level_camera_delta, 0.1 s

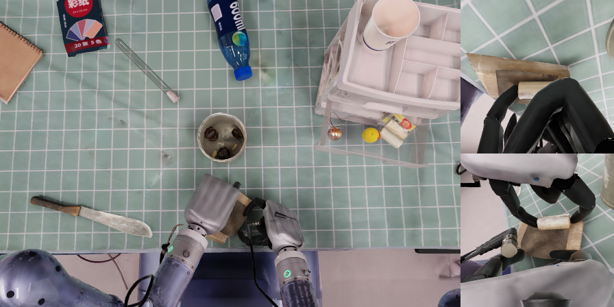R 13 769 -70, -82 57 0, 28 39 88, 36, tips 1 94 120, -12 124 145, -13 78 80, -33 85 79, -50 86 72. L -30 767 -28, 33 93 -17, 46 0 89, 50, tips 17 89 125, 35 131 145, 29 86 80, 43 86 70, 61 88 61. Camera 801, -2 99 11, 100 2 0

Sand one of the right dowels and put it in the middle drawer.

R502504497498500499508t500500500i500500500 L491500506499500500450t500500501i500499500l500500500
